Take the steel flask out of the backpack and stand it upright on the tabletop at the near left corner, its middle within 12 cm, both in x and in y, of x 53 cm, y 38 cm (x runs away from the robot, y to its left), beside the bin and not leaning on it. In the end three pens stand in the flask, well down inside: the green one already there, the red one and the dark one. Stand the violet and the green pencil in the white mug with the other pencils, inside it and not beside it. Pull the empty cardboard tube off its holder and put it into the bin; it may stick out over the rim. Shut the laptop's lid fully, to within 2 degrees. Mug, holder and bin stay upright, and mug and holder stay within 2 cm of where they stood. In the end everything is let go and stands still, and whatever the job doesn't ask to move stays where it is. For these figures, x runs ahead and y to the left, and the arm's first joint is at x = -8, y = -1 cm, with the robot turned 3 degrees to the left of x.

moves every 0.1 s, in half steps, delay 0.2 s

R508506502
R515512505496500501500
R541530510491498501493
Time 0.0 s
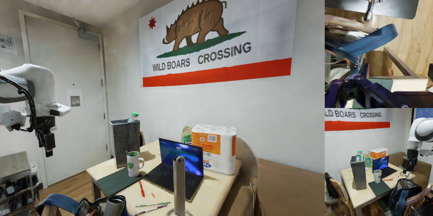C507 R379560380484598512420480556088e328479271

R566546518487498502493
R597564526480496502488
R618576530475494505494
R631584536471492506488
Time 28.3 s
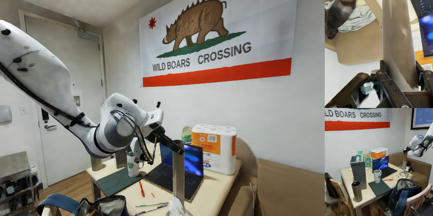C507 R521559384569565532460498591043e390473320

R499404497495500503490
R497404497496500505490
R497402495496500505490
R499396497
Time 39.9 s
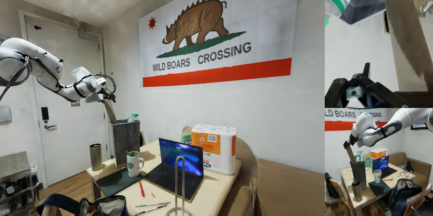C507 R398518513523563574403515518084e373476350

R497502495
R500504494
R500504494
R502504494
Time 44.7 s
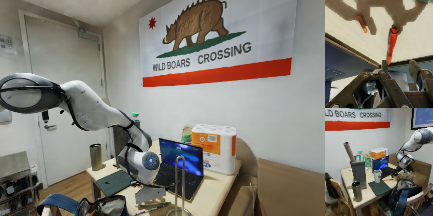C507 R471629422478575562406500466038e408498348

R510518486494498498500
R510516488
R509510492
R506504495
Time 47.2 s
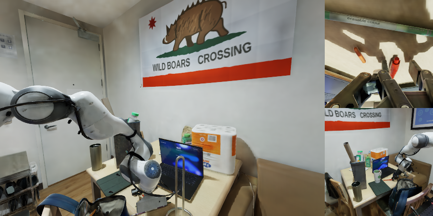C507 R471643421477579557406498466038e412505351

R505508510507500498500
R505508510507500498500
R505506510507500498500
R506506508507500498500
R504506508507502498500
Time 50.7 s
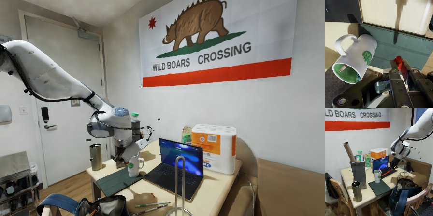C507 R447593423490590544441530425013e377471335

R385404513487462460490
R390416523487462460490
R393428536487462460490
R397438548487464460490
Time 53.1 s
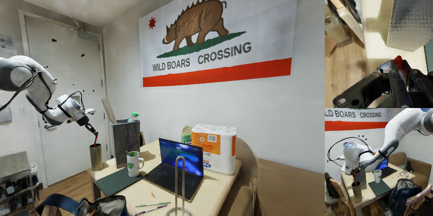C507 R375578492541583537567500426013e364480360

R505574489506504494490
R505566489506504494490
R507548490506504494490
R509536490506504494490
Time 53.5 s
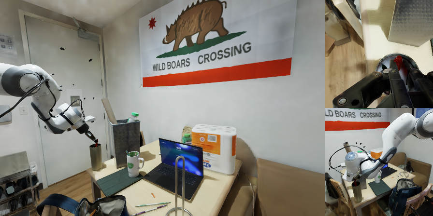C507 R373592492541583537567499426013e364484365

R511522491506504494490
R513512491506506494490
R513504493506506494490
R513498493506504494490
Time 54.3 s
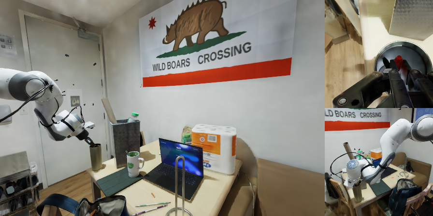C507 R372602491542583536567499425013e365488369

R516486496506504495510
R514486496506504495500
R508486494506502495500
R504486493
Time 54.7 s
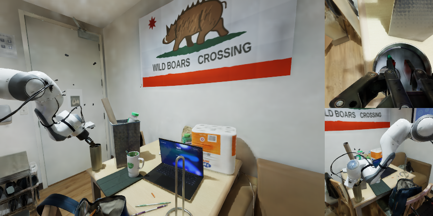C507 R374602491543583537566499425022e364488369

R500490492
R501494490
R500498492
R500500494
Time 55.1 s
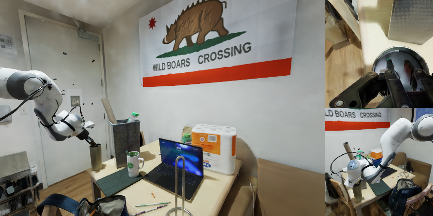C507 R374601491544581538565500424022e364487369

hold
hold
hold
hold
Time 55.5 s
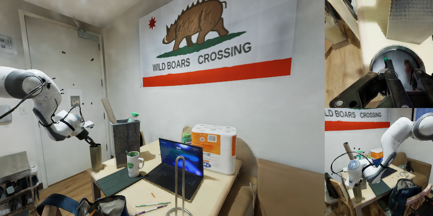C507 R374600490545581538565500424022e363487368

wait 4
R501490503
R501478503
R509456492499502502500
R515438479
R537442440496516507500
R555456404495526511500
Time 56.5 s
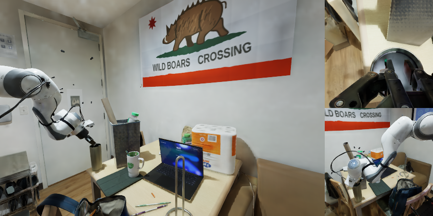C507 R375598491545580539565500424022e363486367

R571474373492532512500
R578488355491536514500
R579496345493538515500
R578498344497540516500
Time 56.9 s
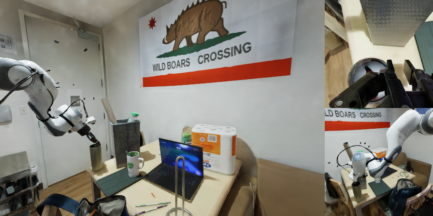C507 R384591481546582534556503417022e364479358

R577498346499540516500
R578498350499540516500
R578502355499540516500
R580506362499540516500
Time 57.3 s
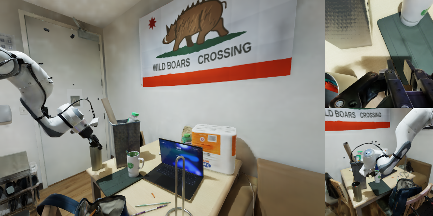C507 R396591463547585525540505409022e364473349

R582514370499540516500
R584520377499540516500
R586526384501540517500
R588532391501540517500
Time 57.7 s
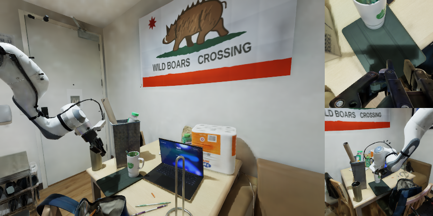C507 R413593440545588513517506402022e364469338

R592538399501540517500
R595544404499538516500
R598550413499538518500
R602560421499536518500
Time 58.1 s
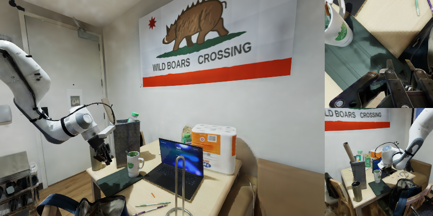C507 R428598423540591505496507400022e367468335

R608572429499536518500
R612580434499534518500
R618582442499534518505
R623584448499534518505
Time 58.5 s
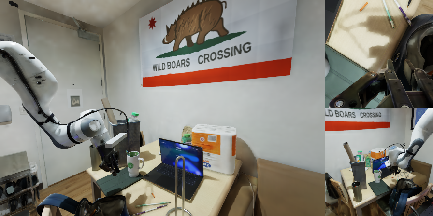C507 R441603409535594498476507403022e372469334

R627586449499534518505
R629586450499532518500
R618588457499530516500
R606588462499528516500
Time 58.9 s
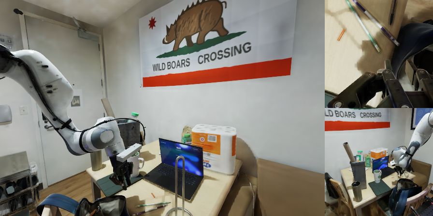C507 R458613396527596491456505410028e382474338

R575588479498518514500
R552586495498508512500
R529574509498502508500
R516560517500498506500
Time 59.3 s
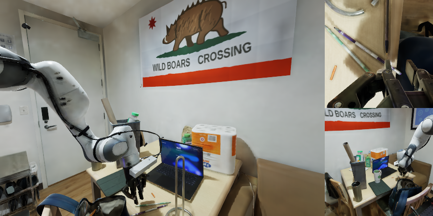C507 R475624386520597488440502420028e395482342

R509540518500496506500
R508526515
R508516515
R508514515
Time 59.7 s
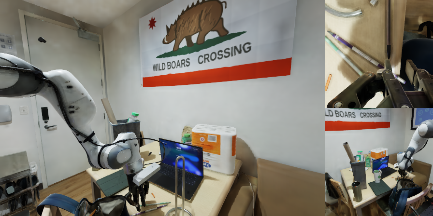C507 R476631386518597487440501420028e400487344

R507514513
R503514511
R501512509
R498508506
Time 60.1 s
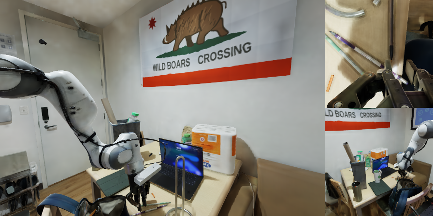C507 R477632387518598488440501420028e400487345

R497502501
R496498499
R497494497
R497494495
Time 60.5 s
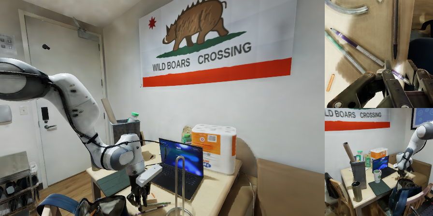C507 R478634388517598488441500419028e401489346

R497496495
R497496497
R497496497
R499496497
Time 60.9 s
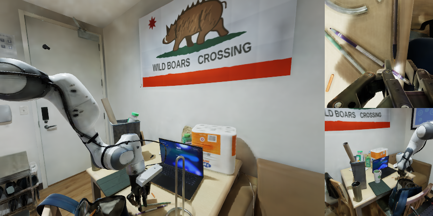C507 R478634388516598487441499419028e401489346

R499496497
R499496497
R499496497
R499496497
R499496497
R496496499
R496498499
R496498499
R496500499
R497500497
R507516490
R519530485
R529544482
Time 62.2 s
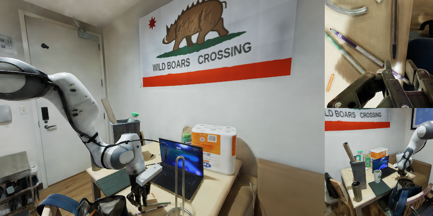C507 R478633388516598487441499419028e401489346

R534556483
R531560495
R529558507503496497500
R527552513504496495500
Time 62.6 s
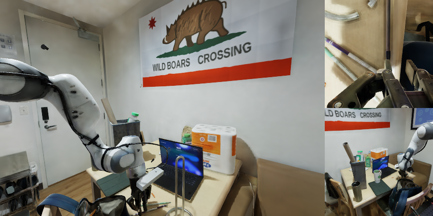C507 R478636384514598486440497420028e403490345

R527544515504496495500
R527538515502496494500
R527532513502496494500
R528528511502496492500
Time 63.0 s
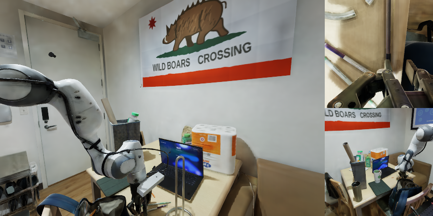C507 R478641383514598486440497420028e405493346

R528524511502496492500
R528522511502496492500
R526520510502496494500
R526520510500496494500
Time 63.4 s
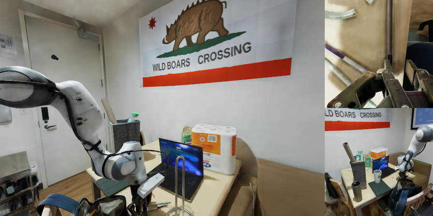C507 R479642384514598487440498420028e406494346

R522518509500496494500
R517516507
R500500500500500500500
hold
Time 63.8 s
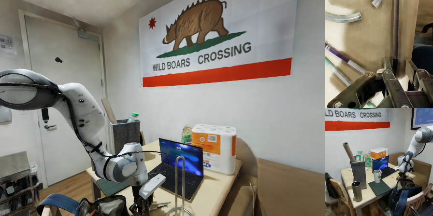C507 R481644384516598488441499419028e407495347

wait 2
R502504501501500498472
R503508499501498498472
R503508499501498498475
R505510504501498496485
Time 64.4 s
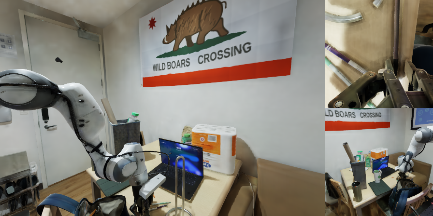C507 R481644384516598487441499419021e407495347

R501510503501500498494
R499510502500500500494
R497510501500500500494
R497510501
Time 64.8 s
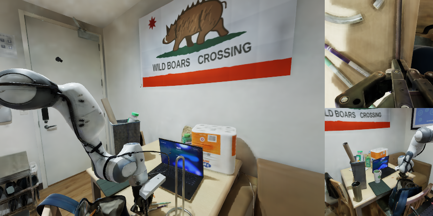C507 R482643384517598488442500419006e407495347

R497510501
R497510501
R497498501
R497486501
R495456503
R492424506
R477390514
R459362519
R429358526511514505494
R404364533521526506494
R377384539531536509494
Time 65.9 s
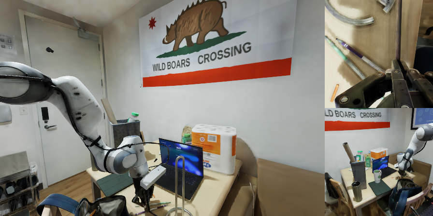C507 R483633389519598490442503419006e403490345

R361400545532542510494
R352414553537544509494
R350420558537544507494
R349424560540544506494
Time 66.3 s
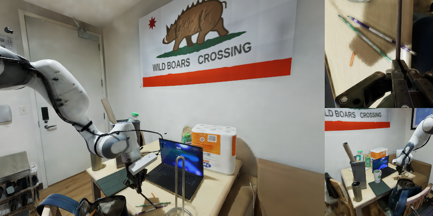C507 R470619399516599502431512429006e393480340

R351424561538544505494
R356422560538546505494
R360422559538546505494
R366420561538546505494
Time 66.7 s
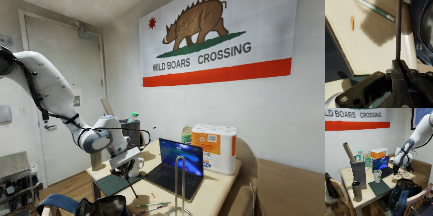C507 R454611411515597517419522445006e384474337

R370422562536544505494
R376422564536544505494
R386424563536544507494
R415442537525532506494
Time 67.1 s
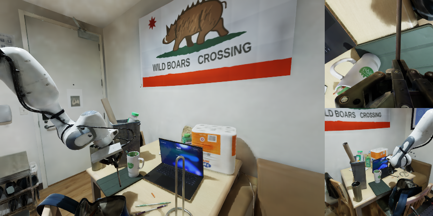C507 R433601427519592534409529471006e373469335

R429446533523530507494
R454458515518524503494
R458458521515522505494
R462462515514520502494
